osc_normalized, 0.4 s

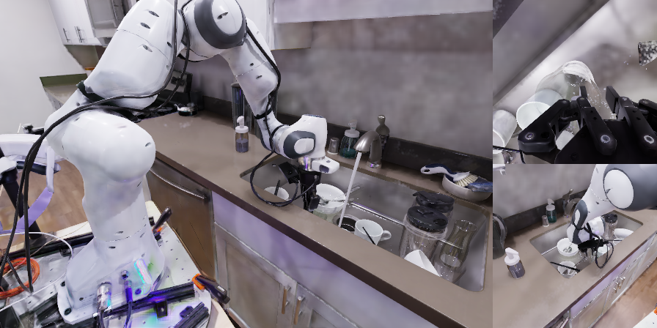R 569 -68 -87, -7 -13 -99, 50 85 -15, 33. Camera -22 -492 468, 53 71 -46, 80 -60 -1

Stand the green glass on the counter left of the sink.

[0.001, -0.004, 0.003, 0.006, 0.005, 0.003, 0.99]
